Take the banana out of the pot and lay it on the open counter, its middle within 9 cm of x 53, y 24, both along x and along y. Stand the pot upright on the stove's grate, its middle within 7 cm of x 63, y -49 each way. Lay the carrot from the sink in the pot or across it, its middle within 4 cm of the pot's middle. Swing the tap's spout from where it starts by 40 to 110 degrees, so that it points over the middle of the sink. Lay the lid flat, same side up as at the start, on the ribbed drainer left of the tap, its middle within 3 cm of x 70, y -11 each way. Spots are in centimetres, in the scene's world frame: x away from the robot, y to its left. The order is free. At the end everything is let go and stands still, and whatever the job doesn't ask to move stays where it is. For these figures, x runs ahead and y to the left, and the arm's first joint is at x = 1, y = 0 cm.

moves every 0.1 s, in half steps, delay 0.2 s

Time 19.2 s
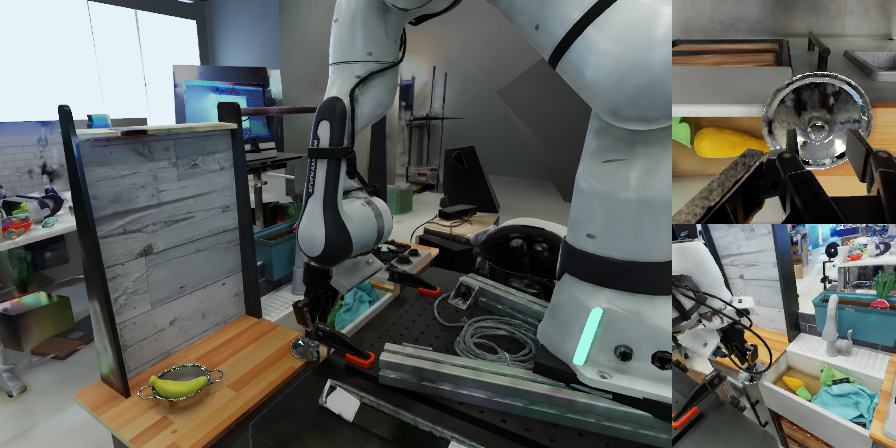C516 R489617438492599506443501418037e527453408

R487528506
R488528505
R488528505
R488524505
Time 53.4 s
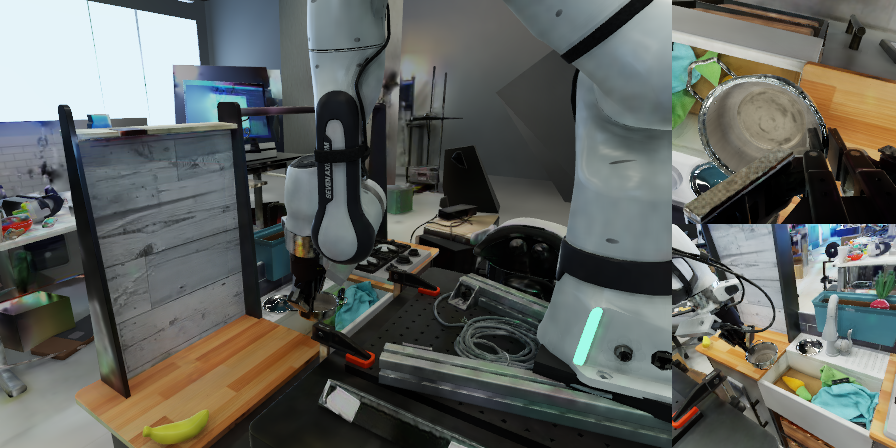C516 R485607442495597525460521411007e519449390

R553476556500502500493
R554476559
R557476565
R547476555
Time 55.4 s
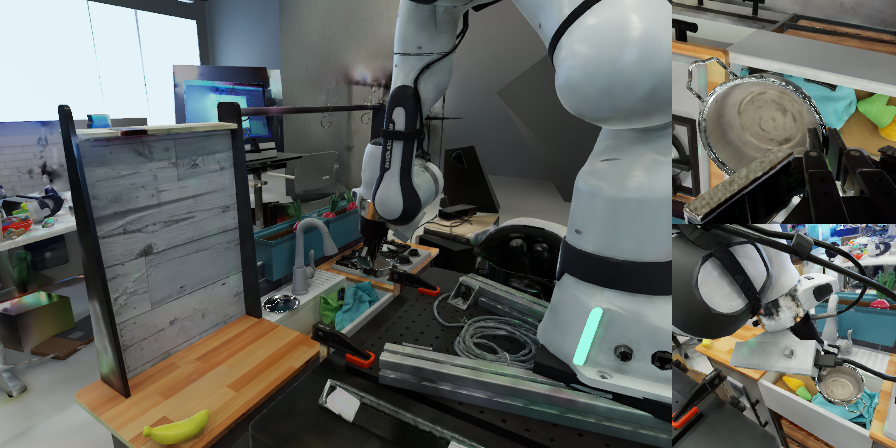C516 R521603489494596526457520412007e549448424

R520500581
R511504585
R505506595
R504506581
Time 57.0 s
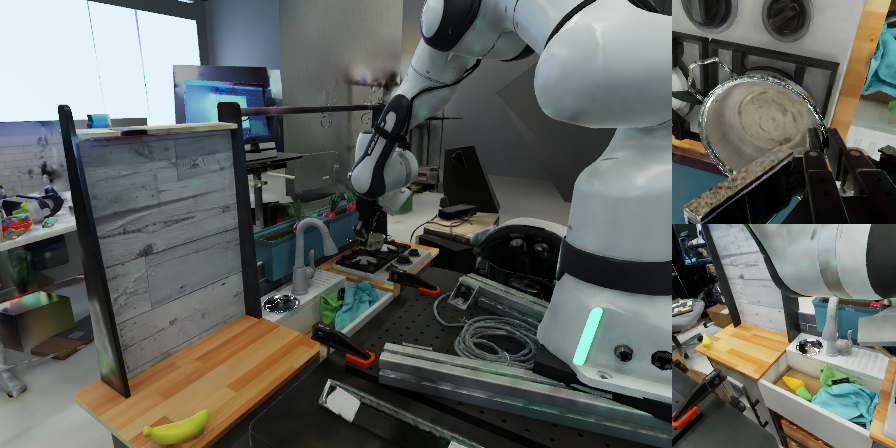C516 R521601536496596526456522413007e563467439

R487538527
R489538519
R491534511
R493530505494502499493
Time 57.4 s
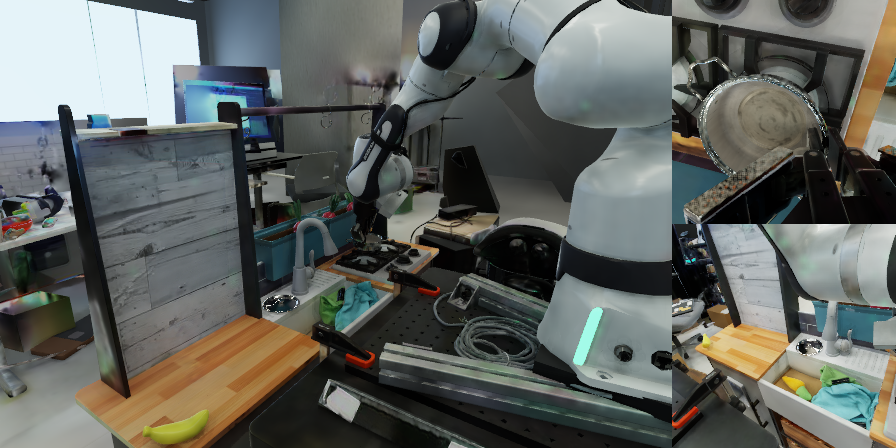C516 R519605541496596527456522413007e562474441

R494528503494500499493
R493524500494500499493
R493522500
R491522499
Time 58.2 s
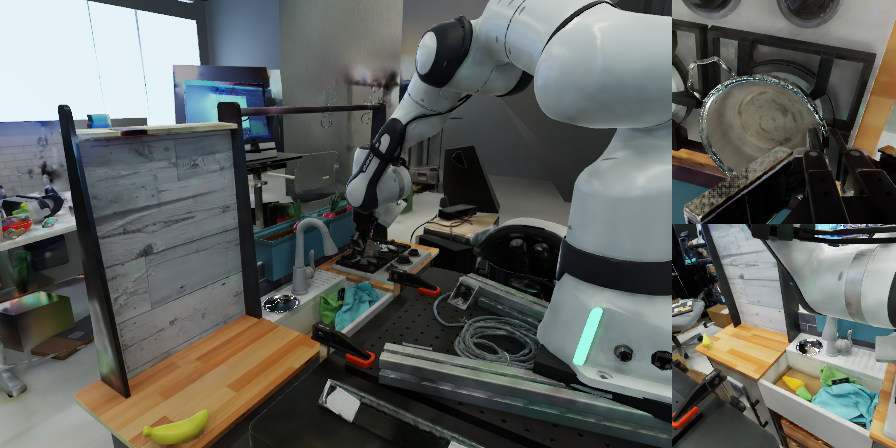C516 R519611543496596527455522413007e562481442

R492504498
R492504498
R493504496
R493504496497500498523
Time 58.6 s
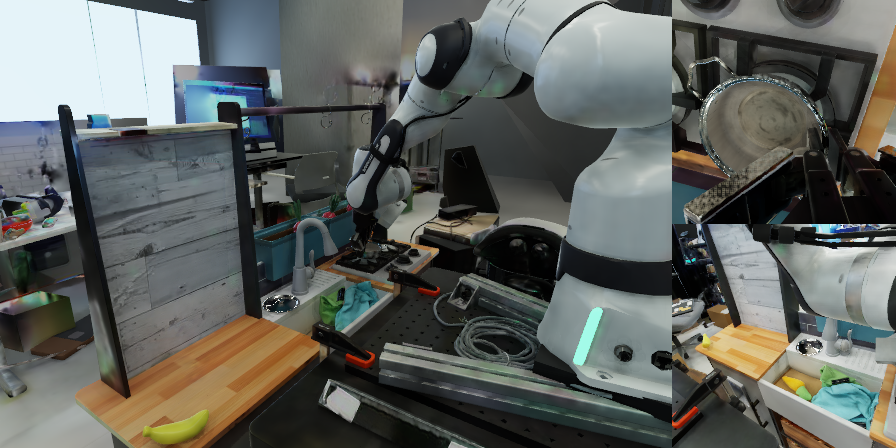C516 R519612543496596526455522413007e562482442

R495502497497500498523
R497502498499500497522
R500502500499500497514
R504502500501500498506
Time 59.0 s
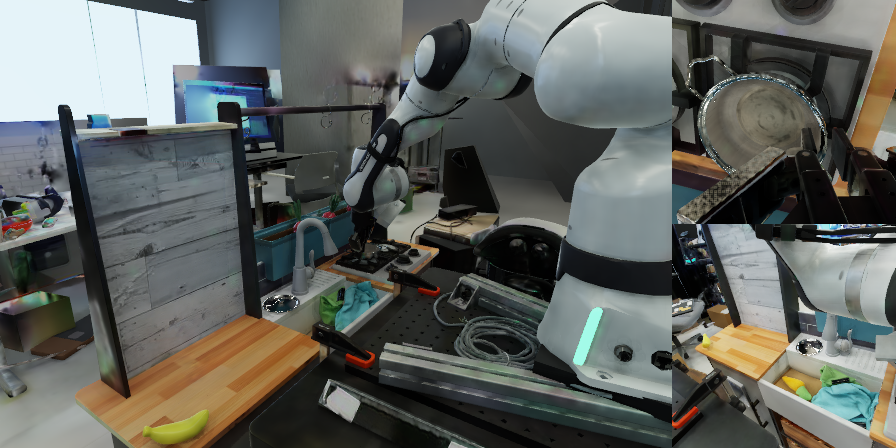C516 R518612542496597524455520413020e561482442

R506502501
R508500502
R503500502
hold
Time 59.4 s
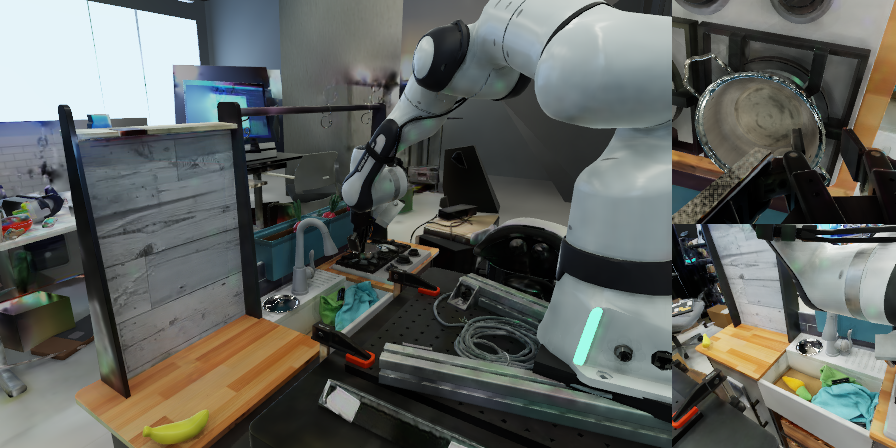C516 R518612542496597524455520413030e561483441

hold
hold
hold
hold
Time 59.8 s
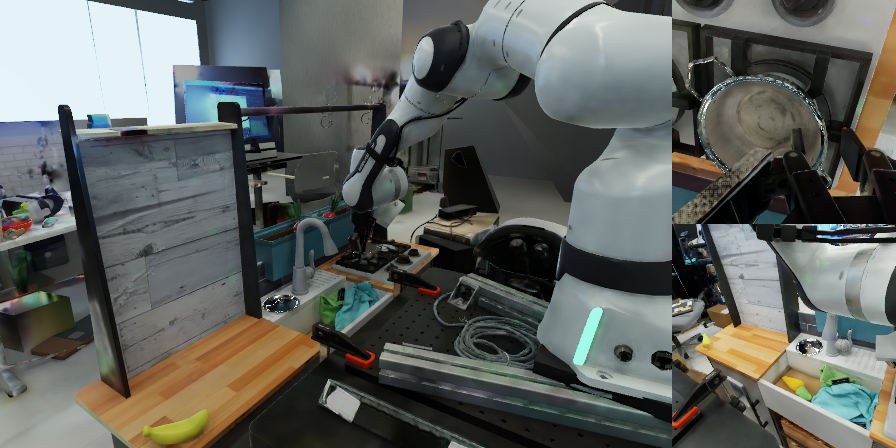C516 R518612542497597524456520413030e561483441

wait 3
R501474494
R503450488
R509430464499510502500
R517416438496518502500
R528434408494532503500
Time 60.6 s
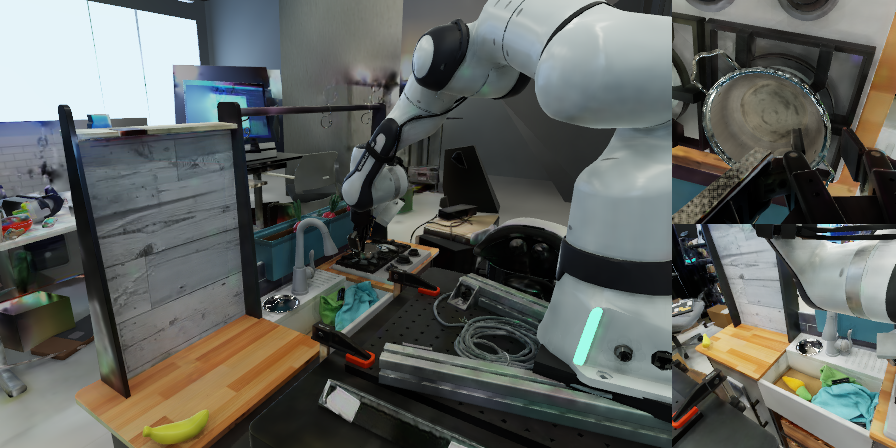C516 R518610543496597526455521413030e561481441

R535454386492542502500
R532474401493532500500
R533484394492536502500
R534490393491540504500
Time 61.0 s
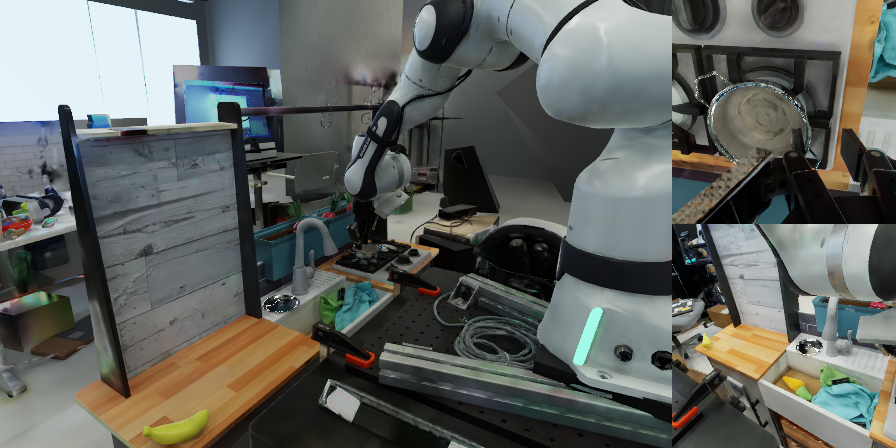C516 R520603536498597525443519420030e560470438

R530488411494534503500
R530488404494536503500
R529486397493542505500
R523486412494532503500
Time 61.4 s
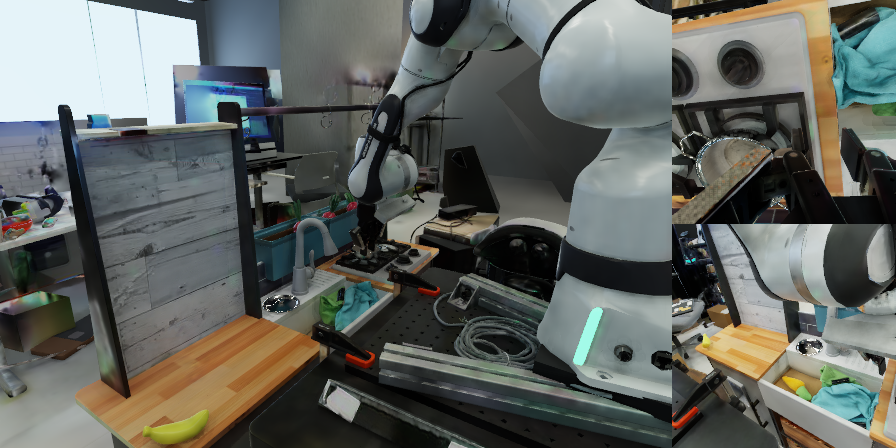C516 R523604525500597522429516431030e557462435

R517488406494536503500
R514488400493542505500
R503492391493548505521
R495494384493550505521
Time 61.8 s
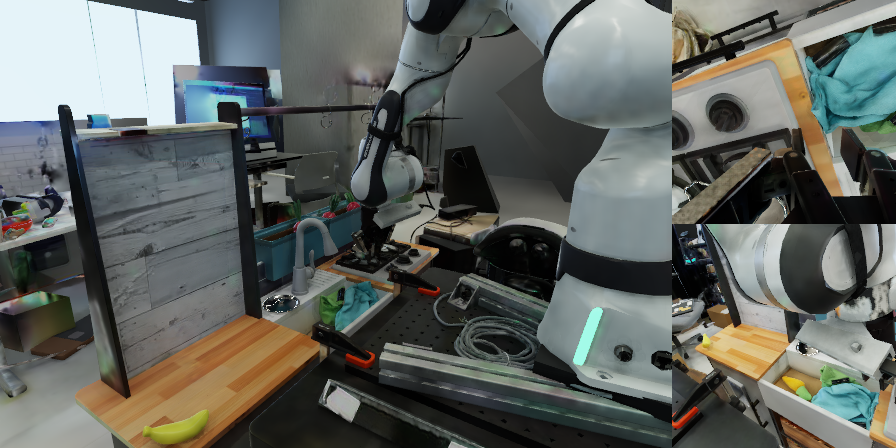C516 R526605515502598520418513445030e554458432

R481496385493552505519
R472498387493552508511
R461500392493552508500
R456502396492552507500
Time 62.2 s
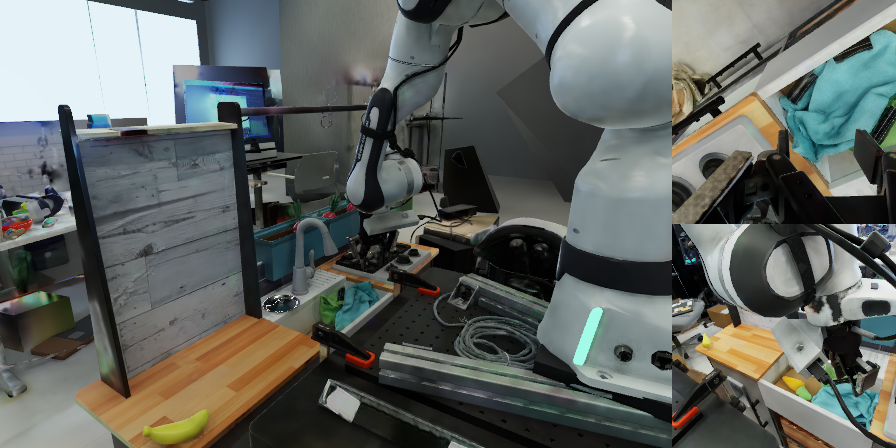C516 R524606502504599516406509468050e548454427

R469498422494538503500
R467498426494538503500
R463500424494542503500
R473498434494532503500
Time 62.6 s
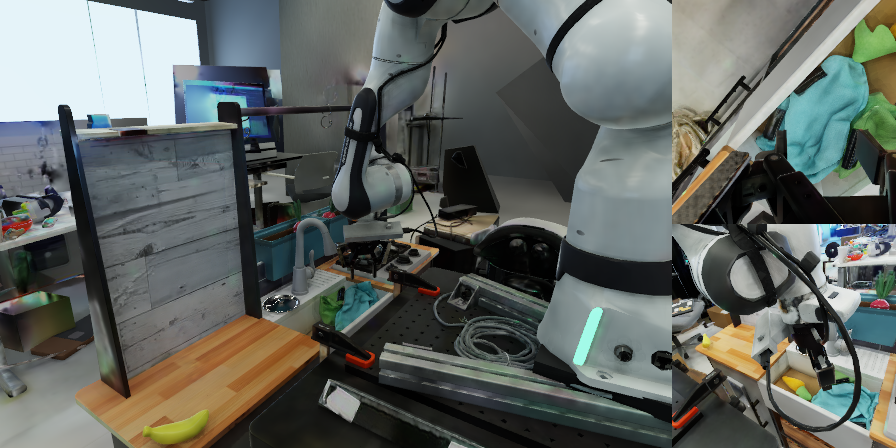C516 R517609490504599513401505491051e542453422

R467502426494534503500
R461506420492540502500
R472502433492532502500
R465508429492536502500
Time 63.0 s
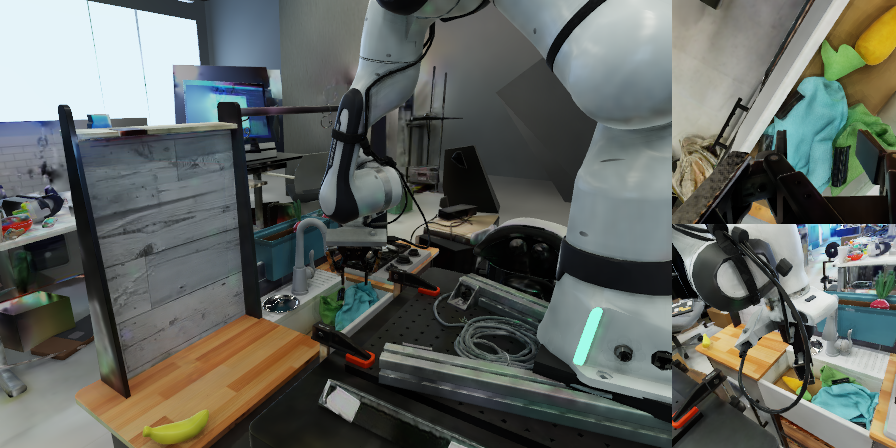C516 R511610483503599511400503509051e537453419

R462512425491542504500
R458522425489548503500
R451532428488550505500
R448546442486548504500
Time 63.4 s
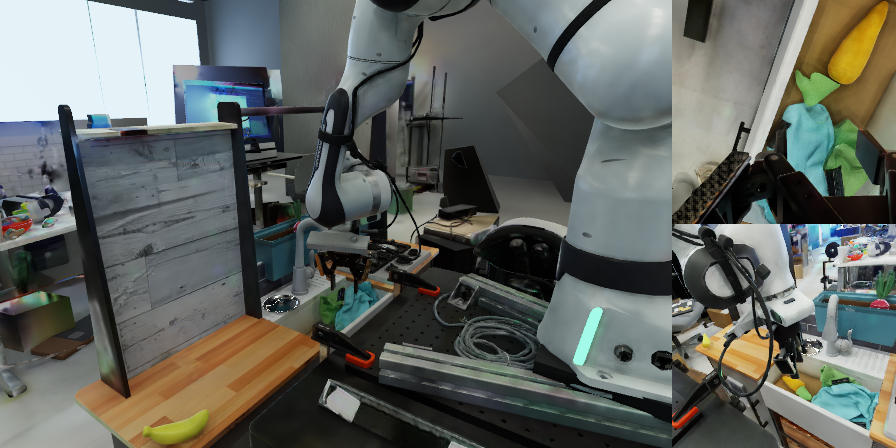C516 R504611475502600509404500528051e533454415

R449552459486544504500
R459548474489534503500
R466546487490528501500
R471542490490524501500
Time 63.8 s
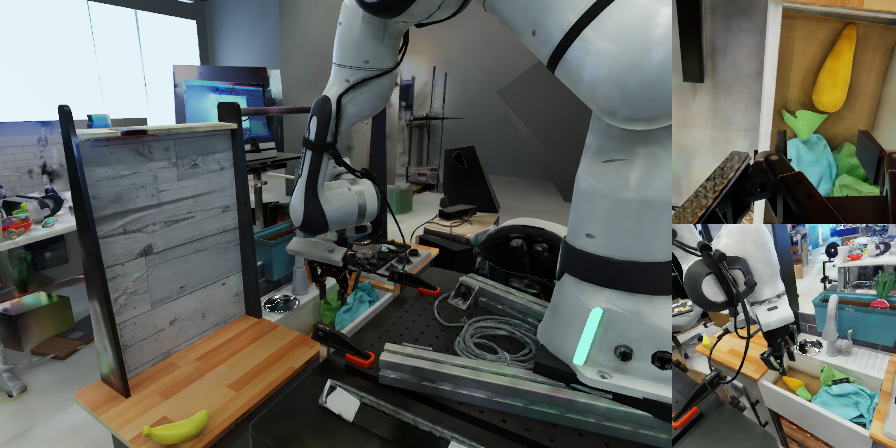C516 R497616469501600506413498550051e528457412

R473538491490520501500
R476532489490516501500
R480530486490514501500
R481526485490514501500
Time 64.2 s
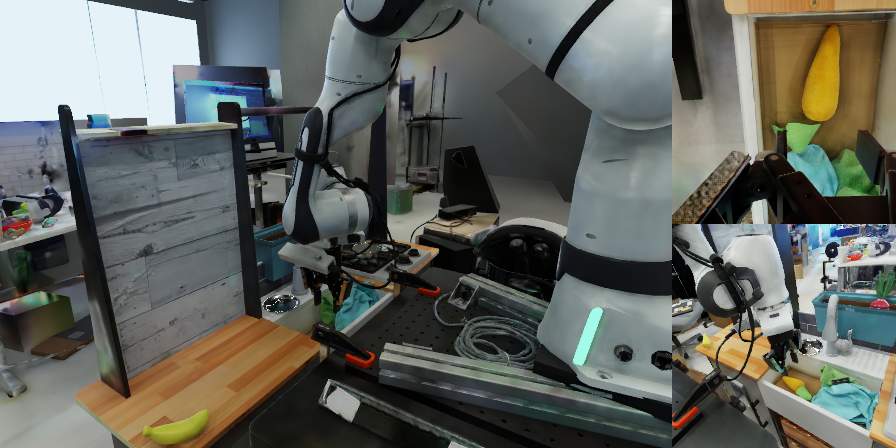C516 R494620470501600505420497559051e526462413

R479526484490512501500
R480524482488512500500
R481522480488510500500
R483520481490510501500
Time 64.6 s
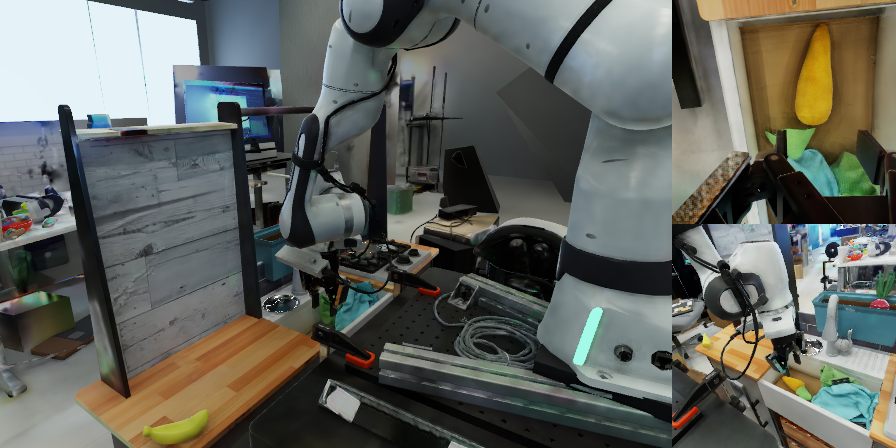C516 R492623472500600505423497564051e525465414

R486516480490506501500
R490514478491504499500
R492512477491504499500
R493510475491502499500
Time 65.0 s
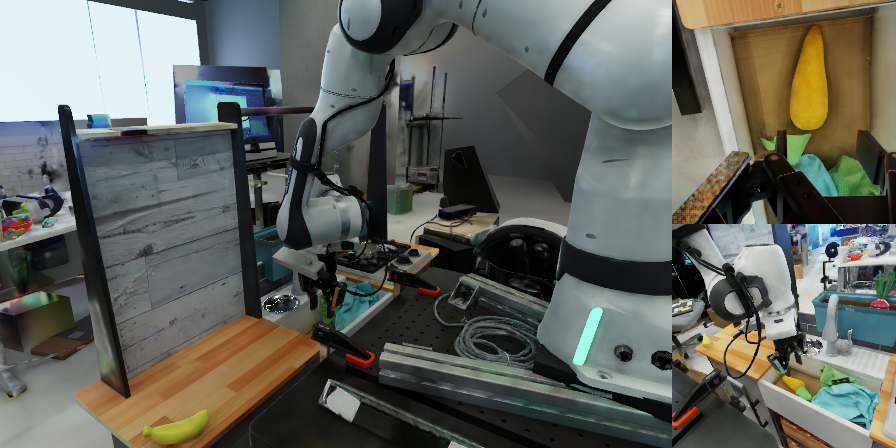C516 R491625472500600505425497567051e525467414

R493508475491502499500
R493508475491502499500
R493506480493502500500
R496504486
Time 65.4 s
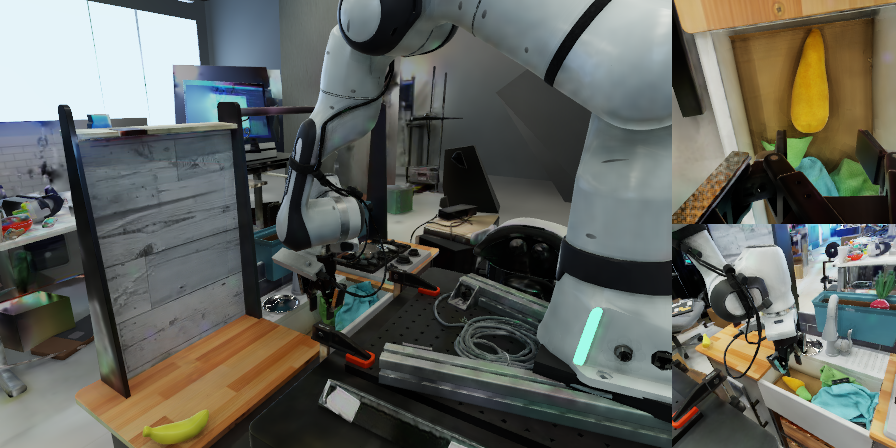C516 R490625471500600503426498567051e524468414

R499502495
hold
hold
hold
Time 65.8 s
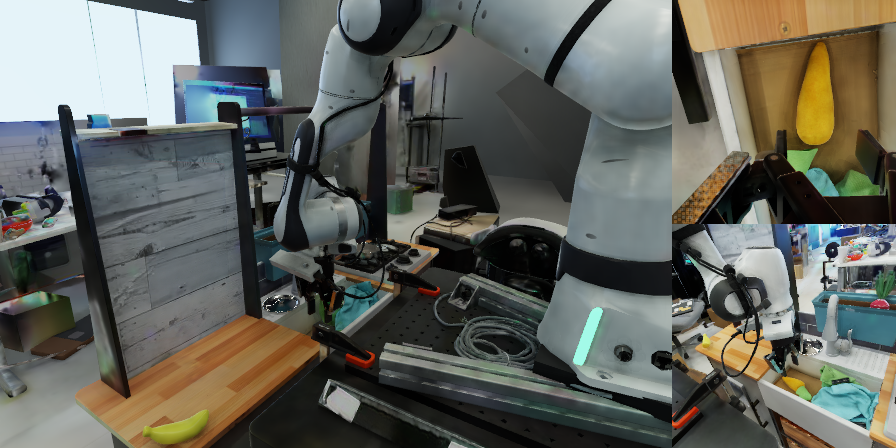C516 R490626469500600501426499567051e524468414

hold
hold
hold
hold
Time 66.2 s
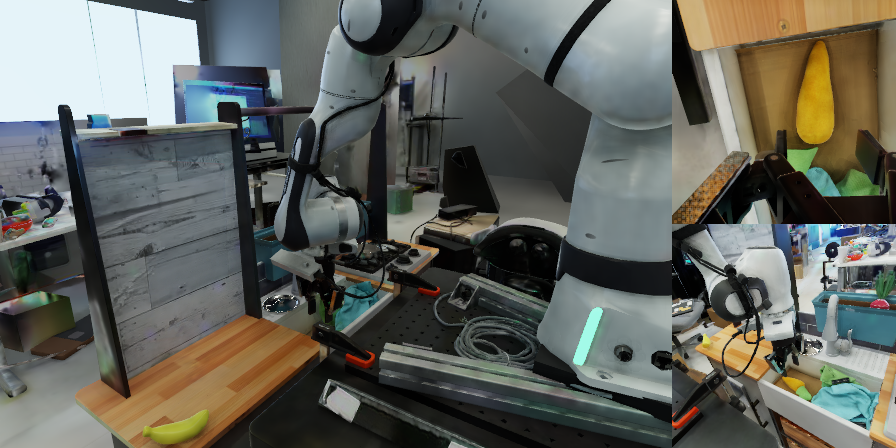C516 R490626469500600501427499568051e525468415

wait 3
R498520503
R496540507497500501500
R493560508
R494572510
R494556510
R495554509
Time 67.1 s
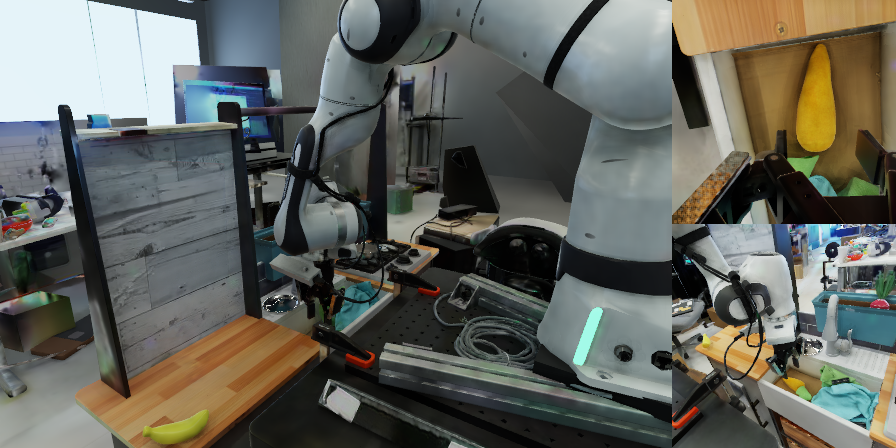C516 R489630469499600499427500568051e524471416

R493546508
R493542508
R494538506
R494534506
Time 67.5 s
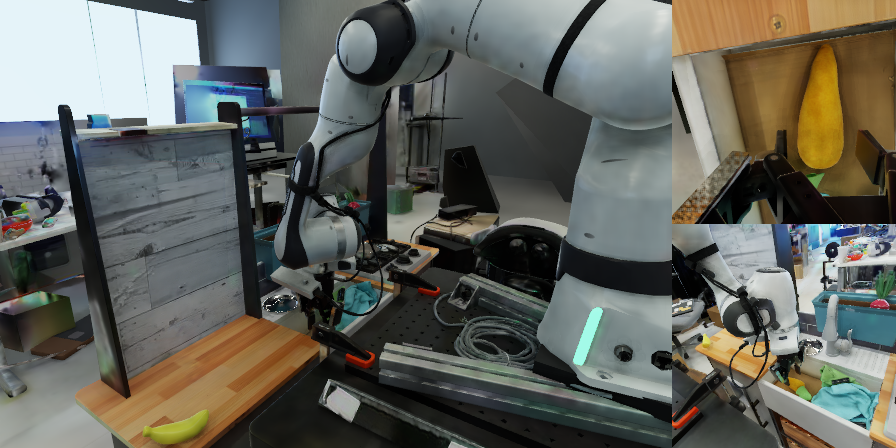C516 R489638470500600499427501568051e524479417

R496530507
R496528507
R497524505
R497522505
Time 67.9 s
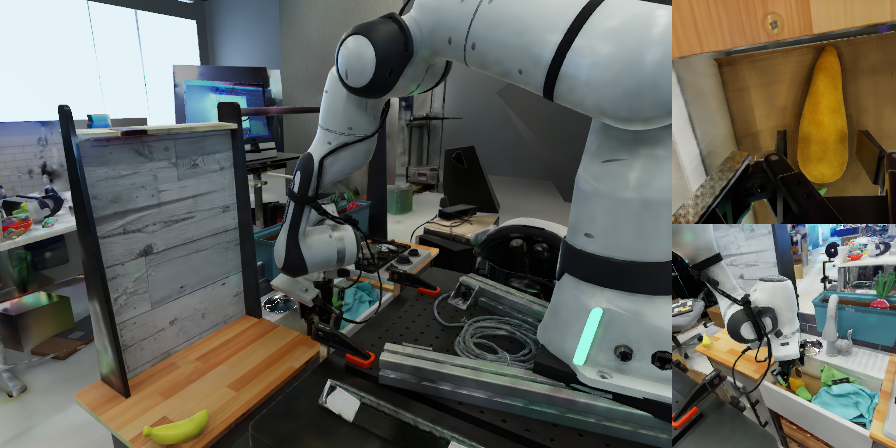C516 R489642470500600498427501568051e524483418

R497522505
R497516505
R497512505
R497508505
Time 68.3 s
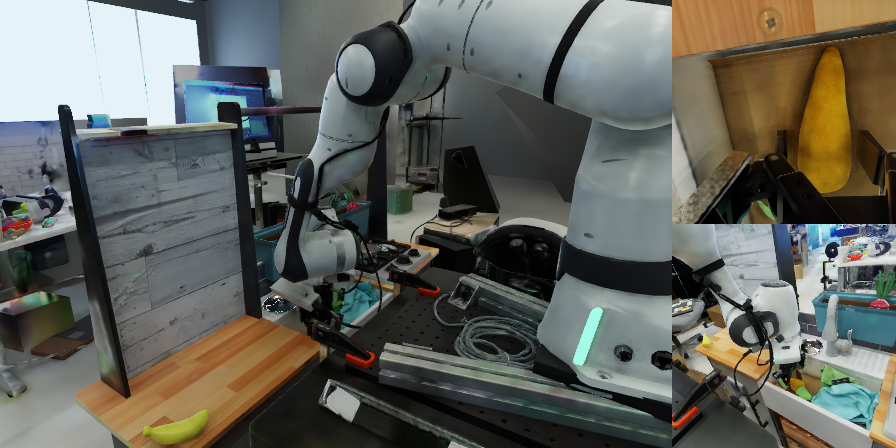C516 R489645470500600498427501568051e524486418

R498504503
R498504503
R498504503
R500504504502500501460
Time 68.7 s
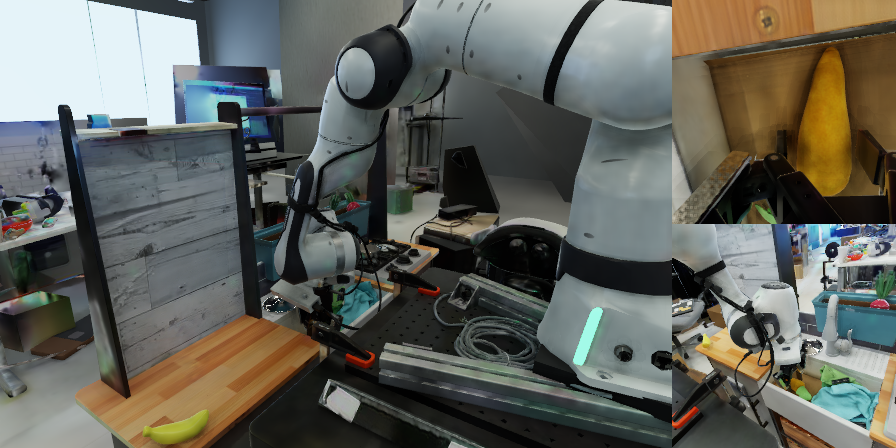C516 R489646470500600498427501568051e524487418

R501502503502500501460
R501502503502500501460
R499500502502500501460
R499500502502500501469
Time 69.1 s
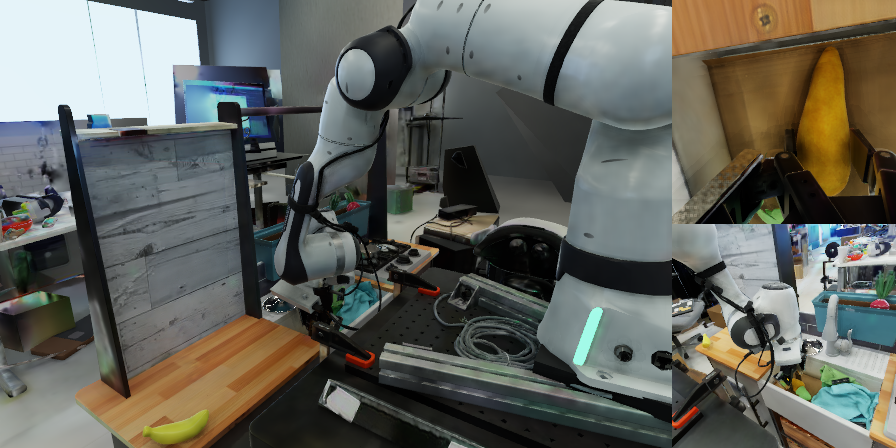C516 R489646470500600498427501568035e524487418

R500500500502500501471
R500500500500500500471
R501500498500500500471
hold
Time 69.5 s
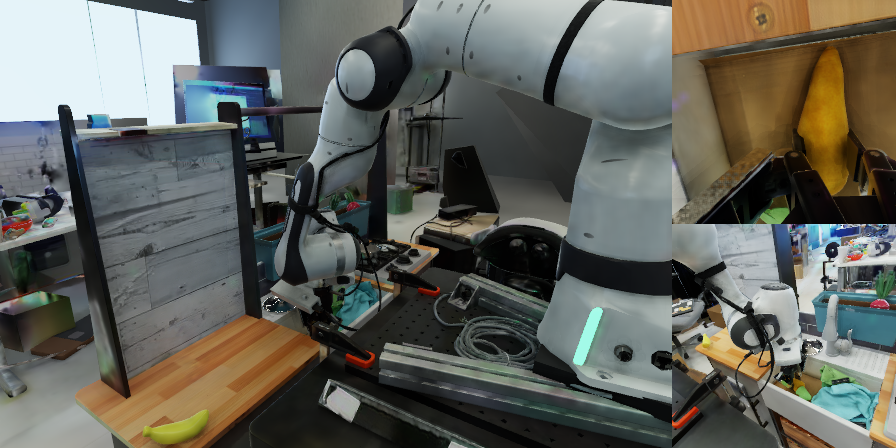C516 R488646471499600499427500568029e524487418

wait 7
R502474497
R504448493
R509412489
R510378483
R523356476
R536346470
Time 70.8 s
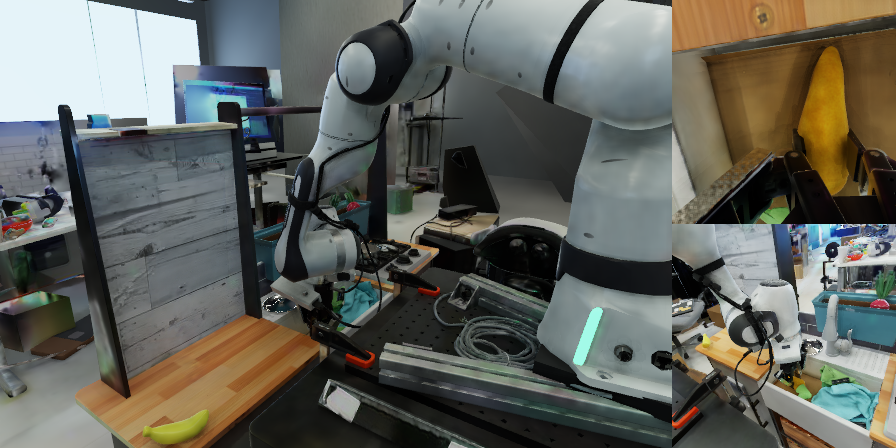C516 R488642471498600500427499568029e524483418

R567346467500500500490
R595350467502500501490
R586388471
R595400495501500503490
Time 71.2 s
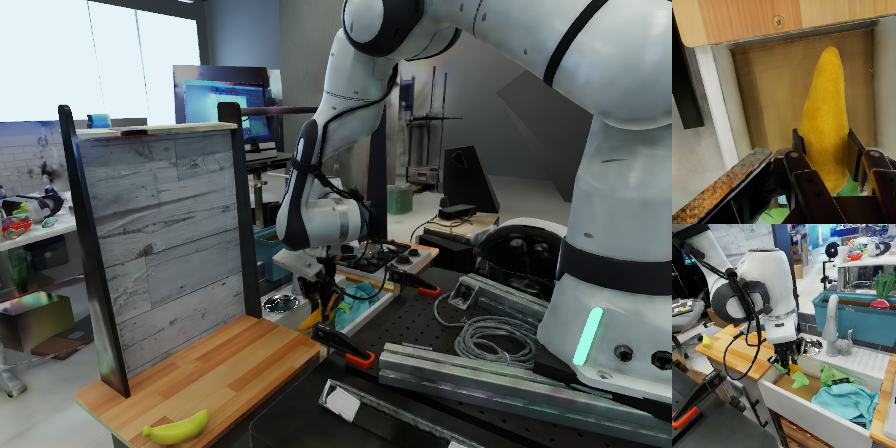C516 R491624470497600501427497568029e527467416

R599406520500500504490
R591420543501500505490
R581432556500502507490
R566442561500502507490
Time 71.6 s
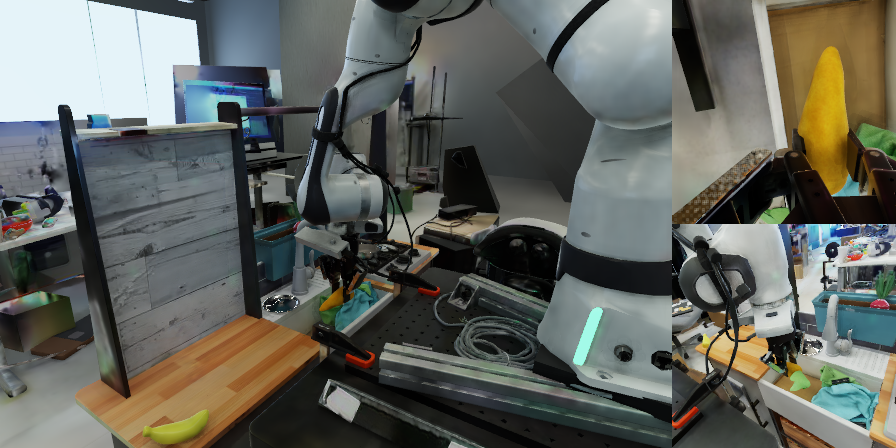C516 R504612472496600503426495568029e535453417

R543458538
R538464538500500504490
R535466543
R540462555499500506490
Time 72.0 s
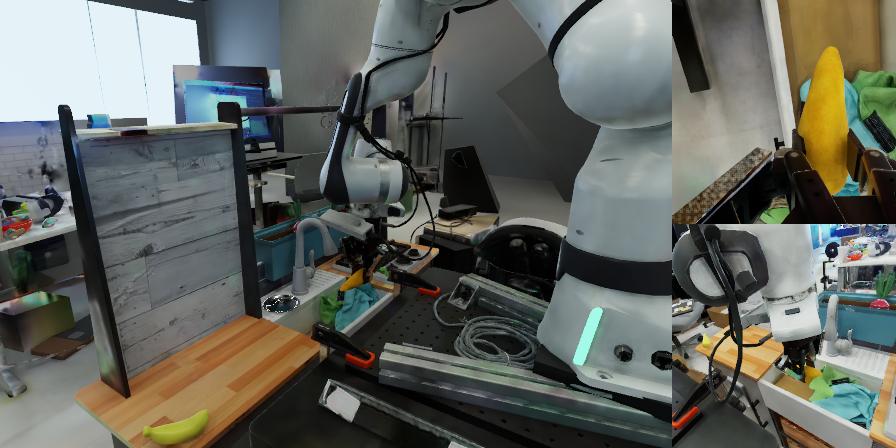C516 R516606483493600505427492568029e544449421

R531466546
R532466553497500505490
R528466560495498504490
R529466570497498505490
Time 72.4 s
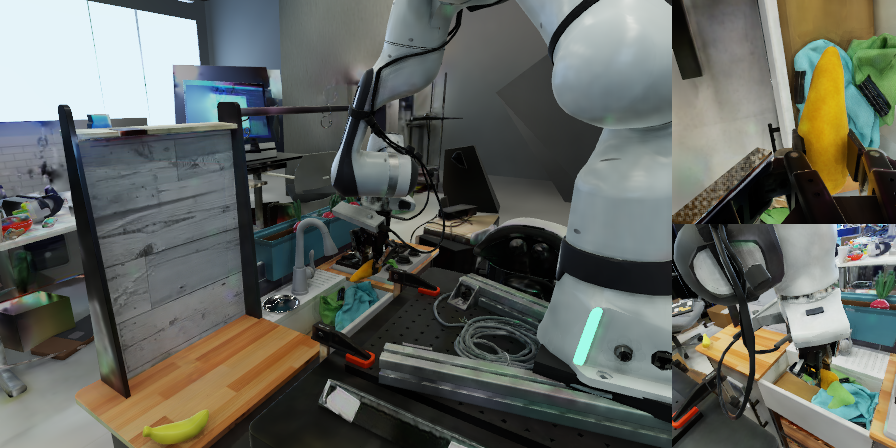C516 R522603491491599507428489568029e549448423

R519472555495498504490
R515476562495500504490
R509480569495498504490
R504484585497498505490
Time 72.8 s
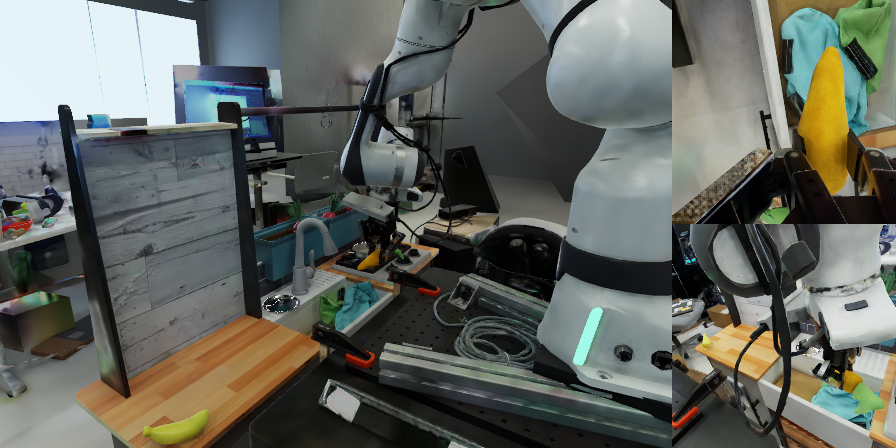C516 R527599500489599508428487568029e554448426

R502492568
R498500575
R492504578496498502490
R487504592
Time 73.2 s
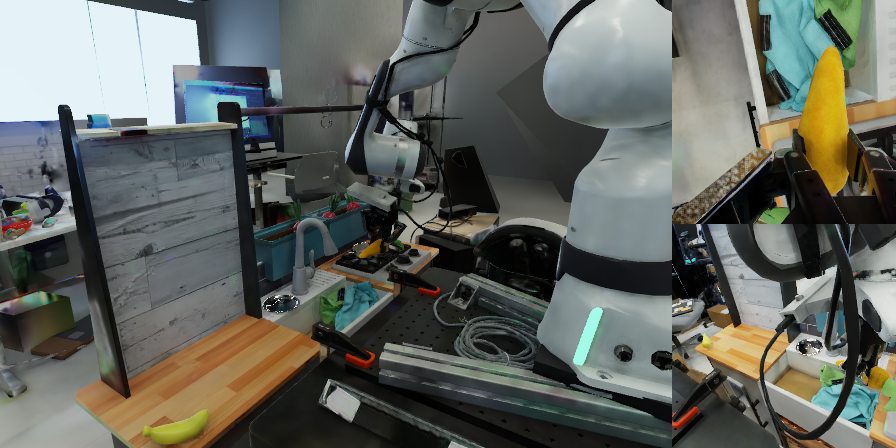C516 R528596511486599509428484568029e556450428

R489504575497498501490
R491504580497498501490
R491504585497498501490
R489504595499498502490
